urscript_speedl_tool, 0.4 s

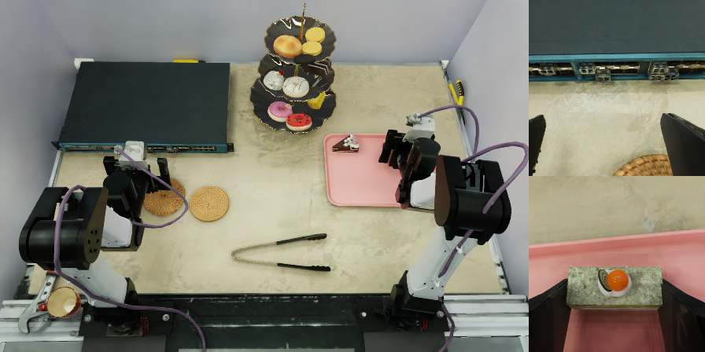R 376 925 587, 10 37 92, 99 0 -11, 63. L -291 900 512, 0 23 97, 100 3 -1, 88. Camera 954, 1 88 47, 100 -1 0

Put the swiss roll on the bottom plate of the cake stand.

speedl(in_tool([0.072, -0.002, -0.031, 0.01, -0.01, 0.01]), a=5) # right
rq_move(79) # right
speedl(in_tool([0.000, 0.000, 0.000, 0.00, 0.00, 0.00]), a=5) # left
rq_move(0) # left
